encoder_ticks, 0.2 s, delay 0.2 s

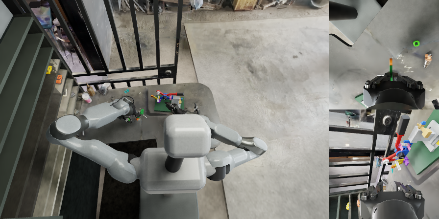R joints -23 31 -15 137 154 22 37, 455 14 219, 67 66 -34, -24 -24 -94, 32. L joints -94 -46 138 -121 66 -33 -6, 423 207 126, 25 -26 -93, 65 76 -4, 7. Camera -184 39 1283, 49 -1 -87, -2 -100 0
1784,2401,1872,3607,3803,2304,2465,32,980,1529,3614,673,2804,1674,1982,7

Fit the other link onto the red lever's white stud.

1784,2401,1872,3607,3803,2304,2465,32,1056,1506,3542,791,2973,1681,1760,0
